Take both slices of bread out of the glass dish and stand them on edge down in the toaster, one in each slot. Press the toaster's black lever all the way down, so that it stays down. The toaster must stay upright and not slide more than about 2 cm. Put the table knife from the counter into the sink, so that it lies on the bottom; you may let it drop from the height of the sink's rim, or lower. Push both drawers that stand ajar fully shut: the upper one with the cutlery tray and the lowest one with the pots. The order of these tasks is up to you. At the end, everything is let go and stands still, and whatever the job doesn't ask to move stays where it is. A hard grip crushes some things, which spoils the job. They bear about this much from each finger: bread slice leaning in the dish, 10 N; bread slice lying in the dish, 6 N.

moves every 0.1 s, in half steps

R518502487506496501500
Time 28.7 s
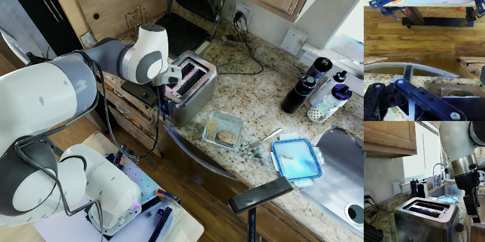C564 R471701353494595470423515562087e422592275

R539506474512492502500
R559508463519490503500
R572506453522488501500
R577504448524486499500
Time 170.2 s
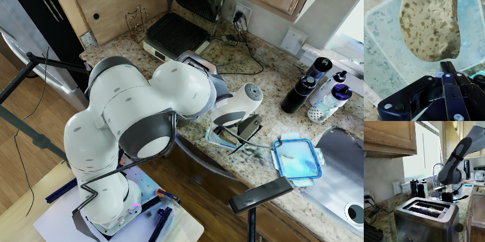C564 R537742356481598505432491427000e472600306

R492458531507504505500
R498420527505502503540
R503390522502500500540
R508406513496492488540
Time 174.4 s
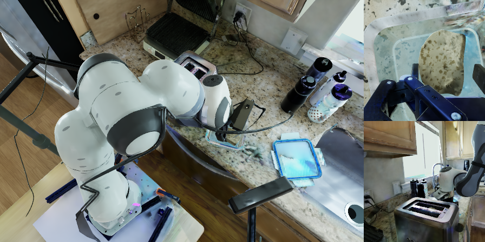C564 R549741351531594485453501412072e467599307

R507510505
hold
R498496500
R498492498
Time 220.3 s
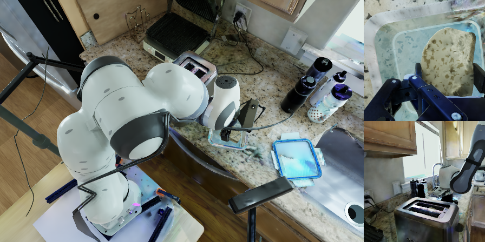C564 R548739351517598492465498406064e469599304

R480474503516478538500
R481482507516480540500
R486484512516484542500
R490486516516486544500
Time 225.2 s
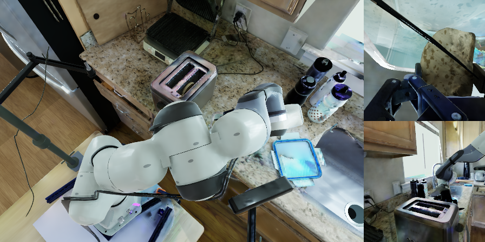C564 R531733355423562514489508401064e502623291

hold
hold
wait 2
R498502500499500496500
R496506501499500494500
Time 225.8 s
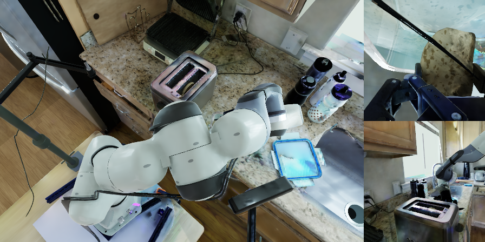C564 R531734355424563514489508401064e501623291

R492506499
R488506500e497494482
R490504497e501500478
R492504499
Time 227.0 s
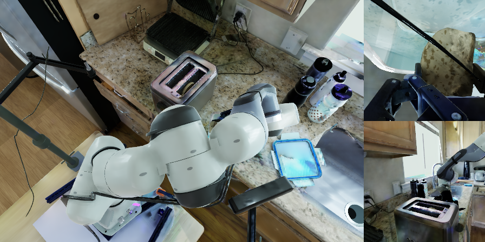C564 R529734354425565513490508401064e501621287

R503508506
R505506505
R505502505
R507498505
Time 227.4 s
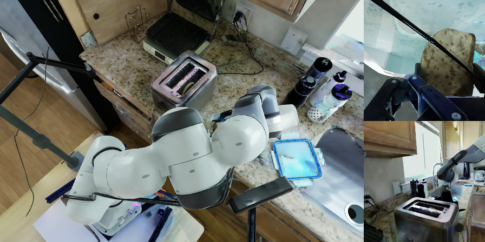C564 R528735355425565514489508401064e501623287

R507498503
R506498501
R504498499
hold
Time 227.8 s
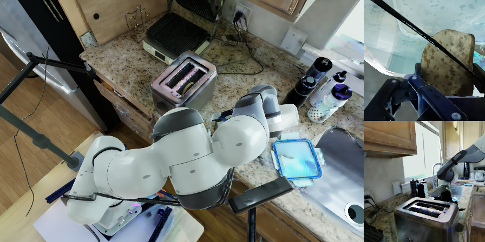C564 R529735355425565514489509401064e502623287

hold
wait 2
R498498498500500500509
R498498498500500500509
R498498498500500500508
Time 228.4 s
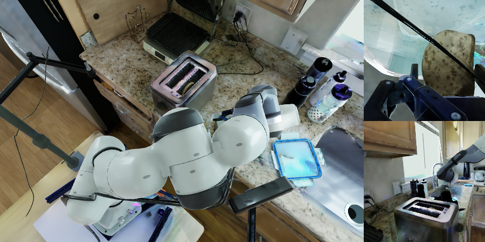C564 R529735355425565514489509401073e502623287

hold
hold
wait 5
R506492497
R514486496
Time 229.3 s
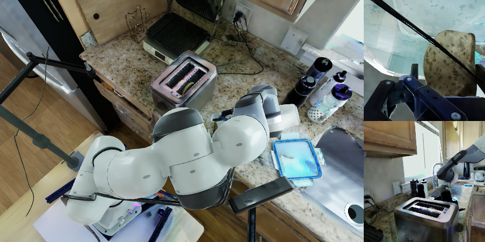C564 R529735355425565514489509401073e502623287

R527476494
R539466492
R545458491497510496500e499498480
R549454493495518493500e488486473
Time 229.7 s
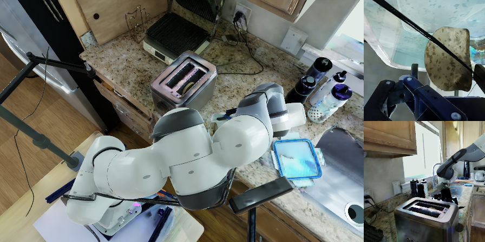C564 R534731355426565515487508401073e501623286

R534460495492532487500
R519464493490540483500
R506470497489548479500
R490470497489552477500
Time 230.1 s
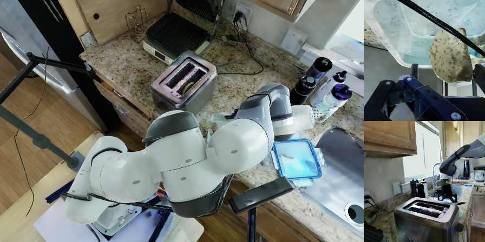C564 R540726355434571525469505405073e497618283

R481472495487554478500
R478474491484554476500
R480476489484554476463
R480478489484554476463
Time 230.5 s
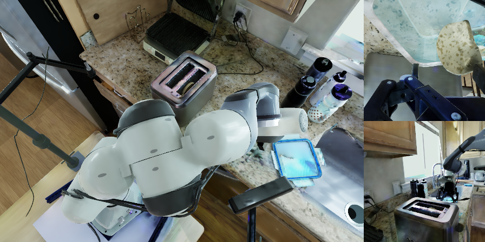C564 R539722356449578537447505415064e485606283

R478482487482554476464
R476486485482554476480
R475490483482556476495
R475492481480556475500
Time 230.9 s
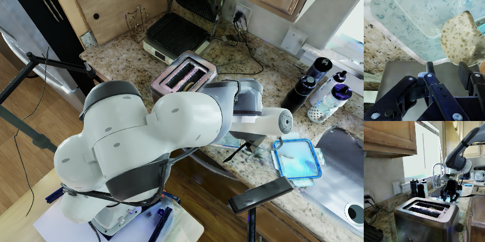C564 R538720358464583542430506429035e472598288

R477494477480556475500
R476492475480556475500
R478492475480556475500
R482490474478556473500
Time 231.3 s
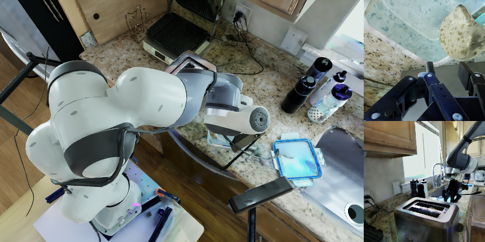C564 R535720358483588544414509449035e456593296

R482490476478556473500
R481490479478556473500
R481492479480556473500
R480494477480556475500
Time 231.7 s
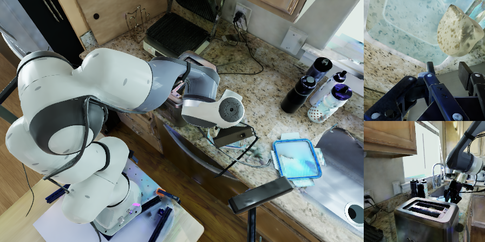C564 R532719359505593537404516475035e439592304

R480496477482556474500
R482496476484552474500
R488494475487540478500
R488494475487538480500
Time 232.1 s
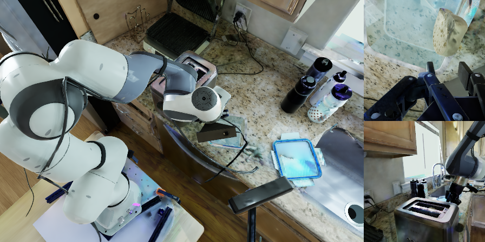C564 R528720359521594528403523495035e428593309

R492492475489540479500e424520531
R495492477489536481500e433520528
R495492477489532481500
R497492476489530481500
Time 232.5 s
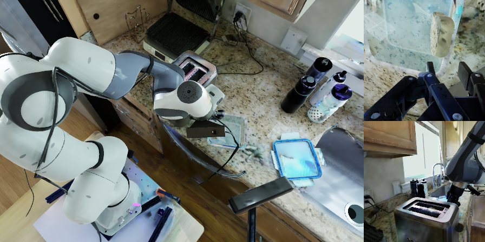C564 R526721359529593521404528510035e422595312

R503490475490522485500
R506490475492514487500
R514488472492508489500
R516490471493506491500
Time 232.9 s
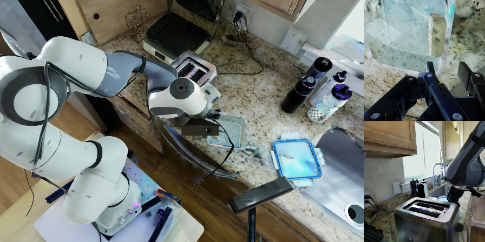C564 R525721359533593518406530514035e418596314

R516490473495506491500
R515492476495506493500
R511492478495504493500
R506494485495502495500
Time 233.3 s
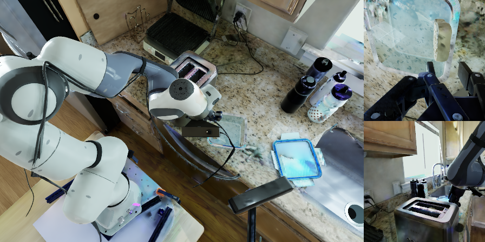C564 R527720357535592516407533516035e417597315

R503496493
hold
hold
hold
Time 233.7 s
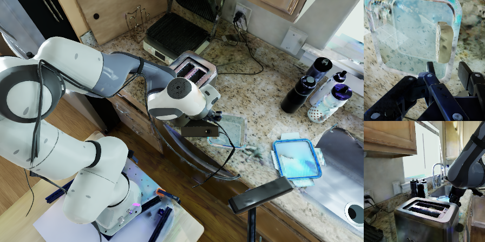C564 R527719356537592514408535516035e415598315

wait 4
R499502504
R501514494503498504500
R502524488503496506500
R504528483503496506500
R505534489503494506500
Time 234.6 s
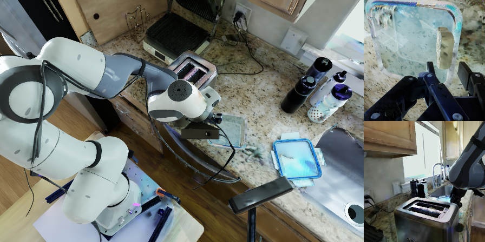C564 R527721353537592513408535517035e417597315

R506534497503494506500
R505534503503494506500
R505530507503494506500
R505526509505494503500
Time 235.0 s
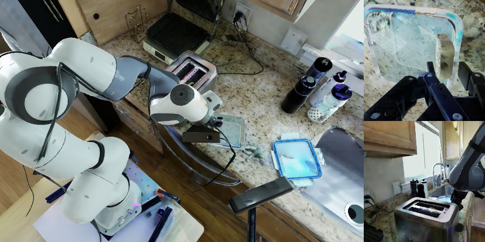C564 R528724352536592513407534516035e423596315

R506522511505494503500
R506520513505494503500
R504518514505494503500
R504514514505494503500
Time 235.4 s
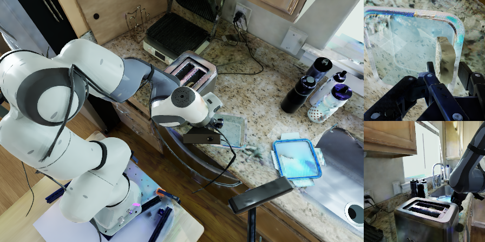C564 R529727351536592513407534516035e427595314

R504510516505494503500
R504508516505494503500
R504506516504496501500
R504504516504496501500
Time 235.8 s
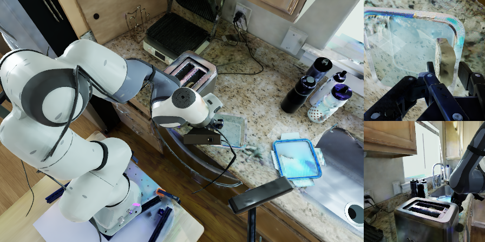C564 R529727351536593513407534515035e429595314

R502502516506496501500
R502502516507496503500
R502502516507496503500
R502502512505496503500
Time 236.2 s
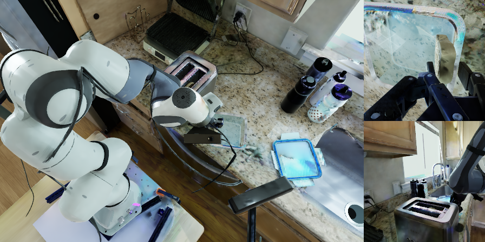C564 R529728353535592514407533515035e431594313

R503500506
hold
R502498498
hold
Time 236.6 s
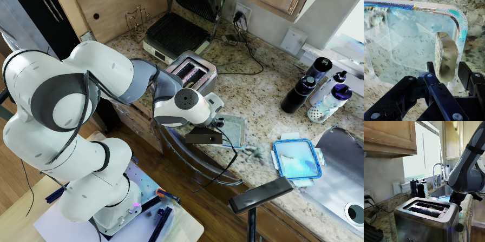C564 R529728353534593516406532515035e433594312

hold
hold
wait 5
R498500498498500498482
R498500498498500498482
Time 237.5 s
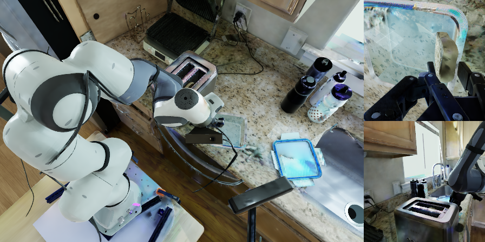C564 R529728353534593516406532514034e433594312

R498498498498500498483
R499498496
R501498496
R499500496
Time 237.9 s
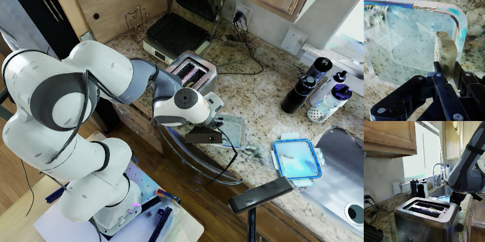C564 R529728354534593516406532514018e433594312

R499500496
R499500494
R499502494
R499502494
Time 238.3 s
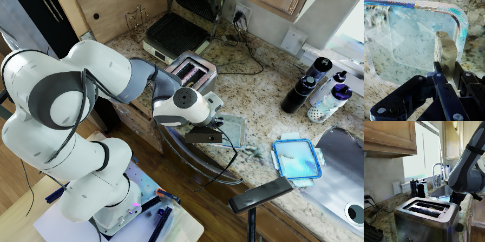C564 R529727354535592515407533514018e432594313

R497502496
R500498498
R500494498
R500484500
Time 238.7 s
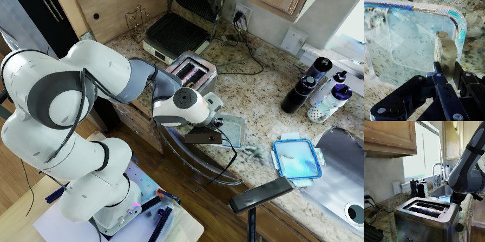C564 R529728353534593515406533514018e431594313

R502476500
R501468504
R501462506
R501468508
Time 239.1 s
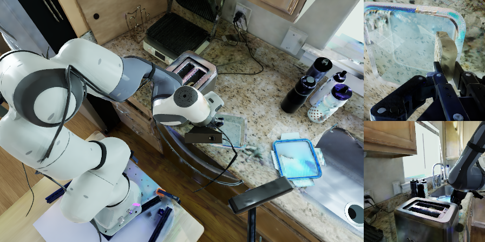C564 R529725352534593514406532515018e426595314

R501476508
R501484508
R501492508
R501496506
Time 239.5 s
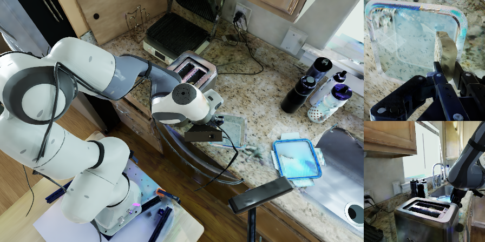C564 R529723352536592514407534514018e421596315

R501496506
R501498508
R499498508
R499500508
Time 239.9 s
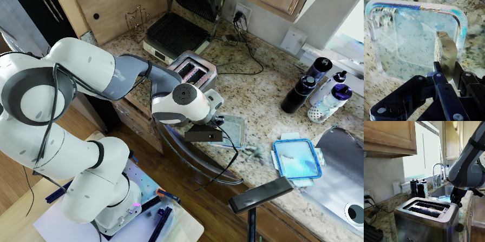C564 R529722353535592514407533514018e421596314

R501500506
R501502504
hold
hold
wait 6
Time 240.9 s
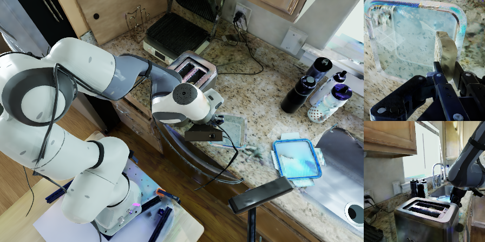C564 R529722353535593515406533514018e422596314

hold
hold
R504498499
R504498497
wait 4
R502478498
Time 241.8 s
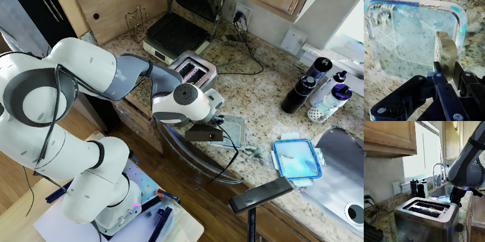C564 R529722353534593516406532514018e422595314

R502456498
R498420500501504510500
R494390499502508516500
R492364497501512522500
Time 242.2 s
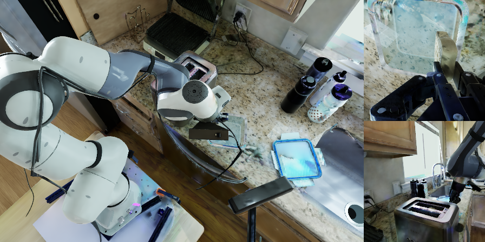C564 R530714354527594520404524516018e417596313

R487352492500518526500
R482358490498520531500e434522501
R480368489499522533500e467510495
R482394488498520529500
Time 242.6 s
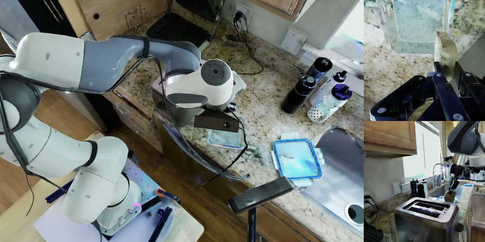C564 R530693355514596522403509523018e409599314

R484416490498518527500
R486450490494514517500
R486476490492510511500
R487494492491508507500
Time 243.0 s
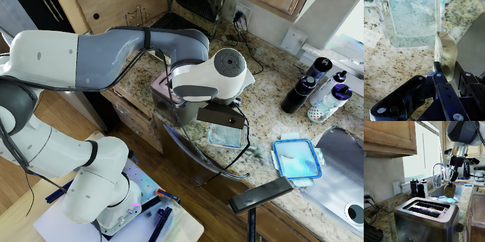C564 R530685354508597524403502526018e410598313

R484502490491508507500
R487502492491508507500
R487502492491508505500
R491500495493506505500
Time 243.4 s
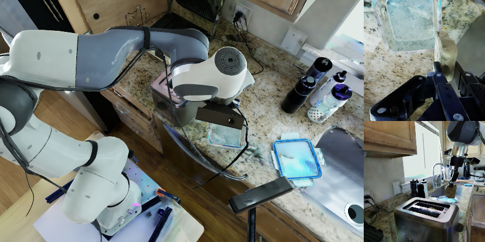C564 R529685353506597522404500527018e410598313

R494498499494504503500
hold
hold
hold
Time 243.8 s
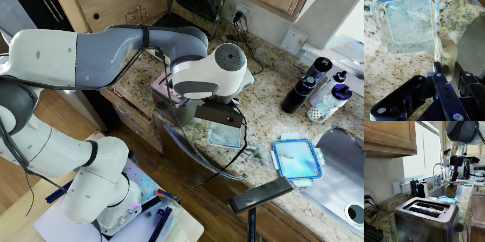C564 R528685354506598520404500529018e410598313

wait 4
R498498500e496500499
R493494509500502500500e495498491
R487486520500504500500e493494477
R475478536500506500500e492490461
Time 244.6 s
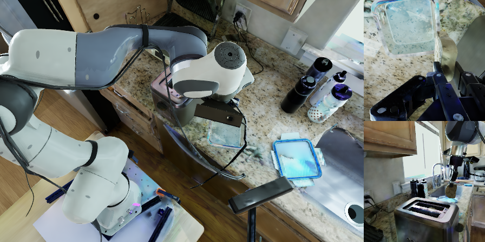C564 R528685354506598519405500530018e410598313

R463470554502508500500e492486443
R455466567504510501500e497480426
R452464576504512501500e510476416
R451468582505514503500e525472409
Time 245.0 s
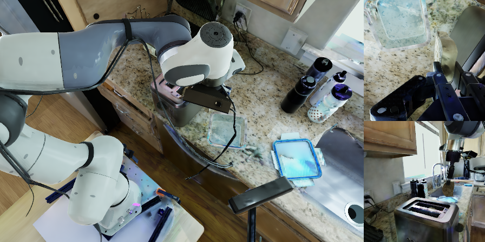C564 R522679361507598516407501535018e407597306

R452472588507514503500e542470409
R451478592507516505500e554470411
R449486594507516505500e565470418
R445492597507518505500e575474429
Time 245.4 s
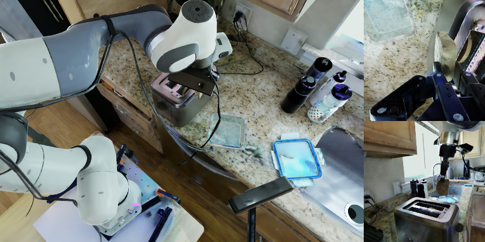C564 R512673373509598516411501545018e411594292

R443498597505518503500e580476440
R441504597505518503500e582480454
R441508595505518503500e582482466
R443512593505516503500e580486480
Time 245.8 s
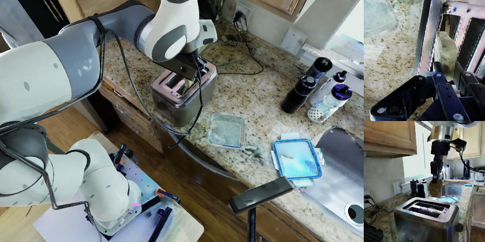C564 R503671385511598515416501555018e419591284

R446516589504516501500e576488491
R449518582504514501500e569490500
R452520576504512499500e559492506
R459520565504510499500e550494511
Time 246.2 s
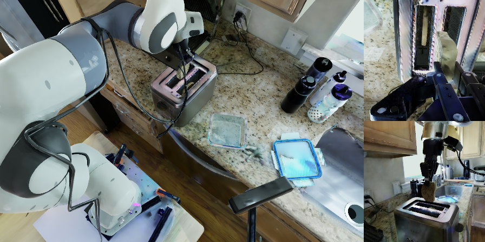C564 R496672395513598515422501562018e427590282

R466518555504506499500e540496512
R476516542e532498512
R486514530e524498511
R491512523
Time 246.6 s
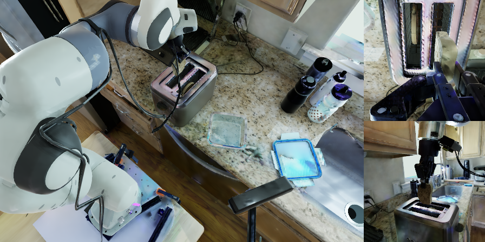C564 R493673398514598515423501564018e430590282

R495512519
R493512519
R494512517
R495510511
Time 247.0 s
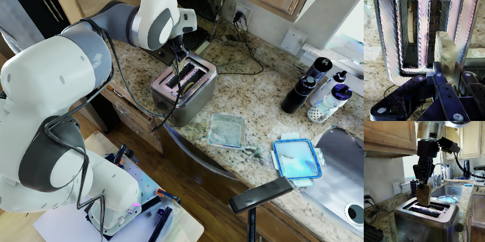C564 R492674400514598516423500564018e432590283

R499506506
hold
hold
R500496498
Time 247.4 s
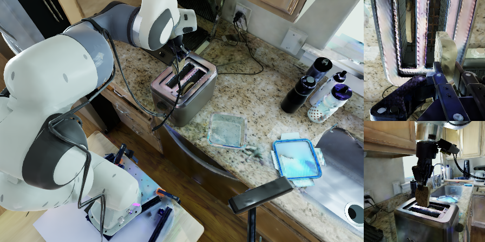C564 R492674401513598516423500563018e432590284

R500496498
R499498496
R497498496
R497500496
R497500496
R497500496
R497500496
R500520498500502500500
R500542500
R500548500
R500552502
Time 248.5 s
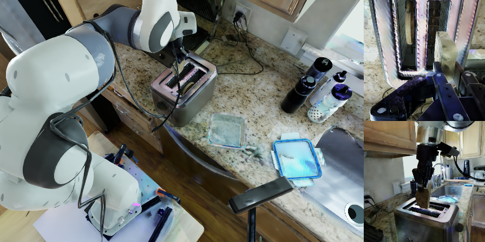C564 R492677401513598516423500564018e433590284

R500550502
R500550502
R500558502
R500566502
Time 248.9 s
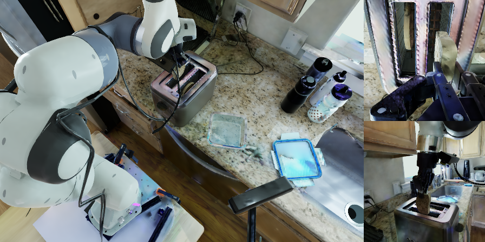C564 R492684401513598516423500564018e434589286

R500554502
R500552502
R500548502
R500544500
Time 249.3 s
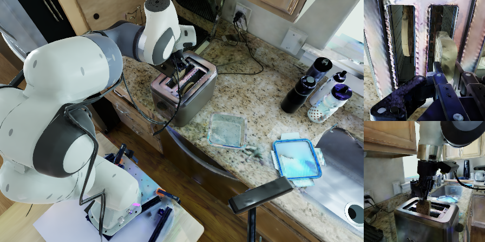C564 R492690401513598516423500564018e435589288

R498538500
R498534500
R500530500
R500530500
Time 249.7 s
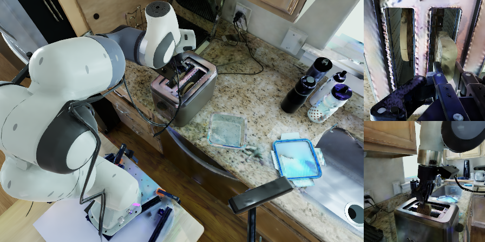C564 R492694401513598516423500564018e436590290

R500528500
R500526500
R500526500
R500522500
